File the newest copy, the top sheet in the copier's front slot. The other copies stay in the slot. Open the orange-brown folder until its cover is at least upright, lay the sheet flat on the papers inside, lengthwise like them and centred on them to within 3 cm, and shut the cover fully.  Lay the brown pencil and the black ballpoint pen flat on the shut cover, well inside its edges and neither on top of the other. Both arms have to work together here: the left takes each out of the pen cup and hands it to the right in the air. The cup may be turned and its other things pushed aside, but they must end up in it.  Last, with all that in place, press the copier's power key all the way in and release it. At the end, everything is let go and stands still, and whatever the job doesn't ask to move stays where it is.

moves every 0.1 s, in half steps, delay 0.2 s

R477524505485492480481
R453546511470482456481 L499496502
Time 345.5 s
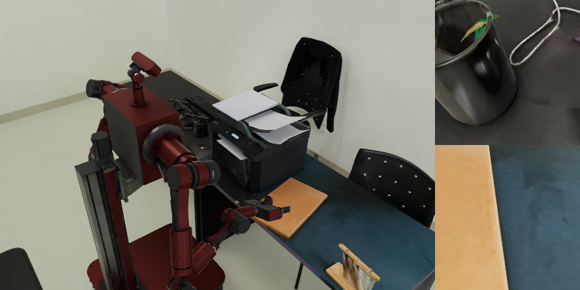C534 R564790559577534554563469429092e459789459 L455796740575540552544528415092e334800673

R446558510463478449477 L500496500
R454556509462478446482
R461554509461476445478
R464554509461476445482
R470556508462478443478
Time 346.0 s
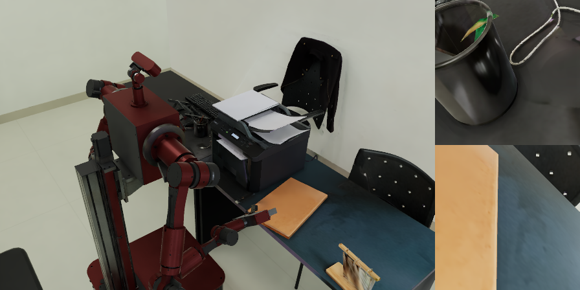C534 R553801562578517560551428454055e446783456 L455796740575540552544528415092e334800673

R471560509462478443482
R477566508464480447481
R484570506464482450485
R494564505478488469494
R501558506492496487500
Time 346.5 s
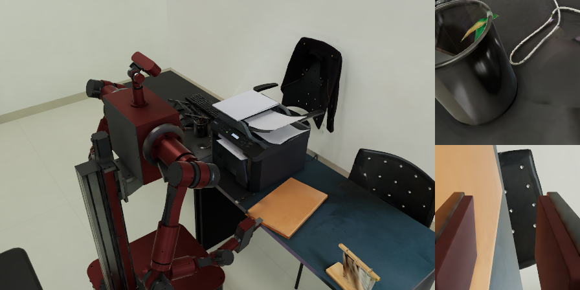C534 R543820564567502574507400497017e438784464 L455796740575540552544528415092e334800673

R505530503
R506504502
R506496499
R506498499
R507498500
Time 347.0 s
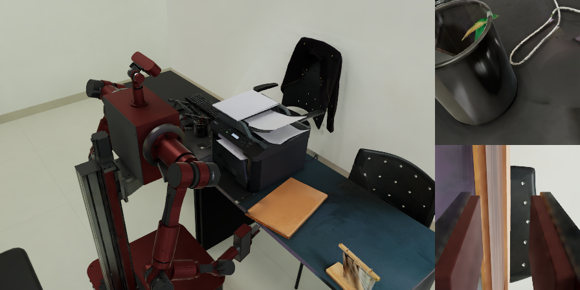C534 R542828565565502576501400501016e438787470 L455796740575540552544528415092e334800673

R507498500
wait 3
R516500519
R532500538
R535498540
R532500535
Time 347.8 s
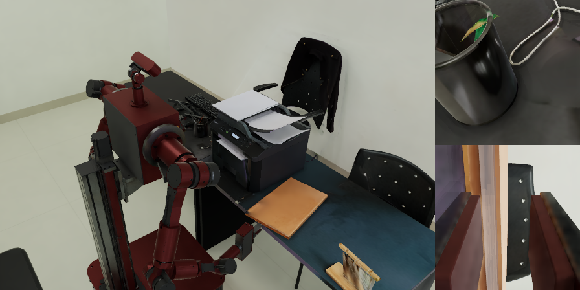C534 R546827568566501575500400501016e441789471 L455796740575540552544528415092e334800673

R528500530
R523498526
R517470514516500519500
R512442504532500535500
R518426488542500547500
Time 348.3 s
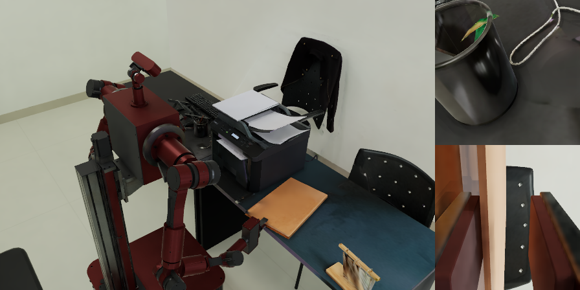C534 R553826575566501575507400496016e450792471 L455796740575540552544528415092e334800673

R525418479550498558500
R537422465551498559500
R545430458550500558500
R556450449549500559500
R564466445549500562500
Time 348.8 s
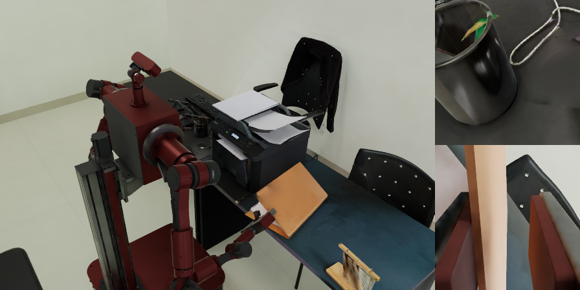C534 R561806568566501575553428455016e465785453 L455796740575540552544528415092e334800673

R564486445545502564500
R560502447541502566500
R554518452537506568500
R549526456537508568500
R537534465537510568500
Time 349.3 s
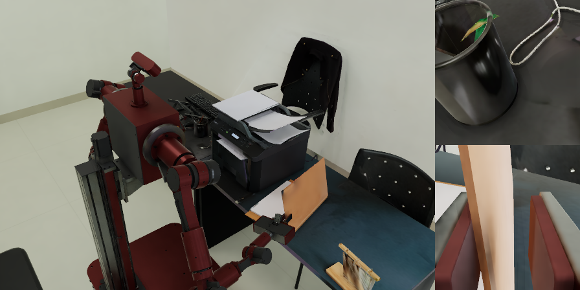C534 R575802556565508576576489436016e483775438 L455796740575540552544528415092e334800673

R535538468537512568500
R527540480537514568517
R523538485538518567517
R516534494537518561519
R514530498537518558514
